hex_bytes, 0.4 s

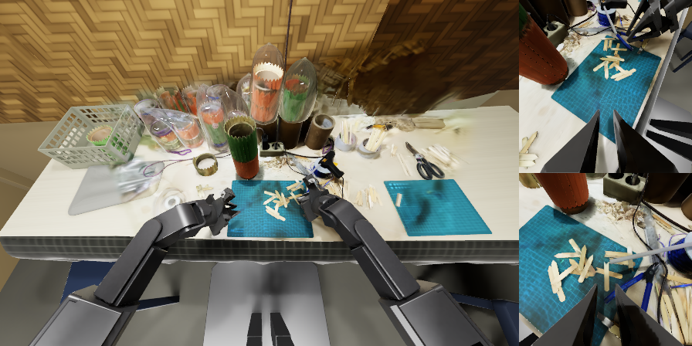R 151 557 225, -34 76 56, 85 0 53, 26. L -80 519 171, 62 69 38, 52 0 -85, 20. Base. Camera 614, 0 86 51, 100 0 0

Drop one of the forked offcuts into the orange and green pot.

7B683F8A78017E8800BB9800800800800800800CA5800800800
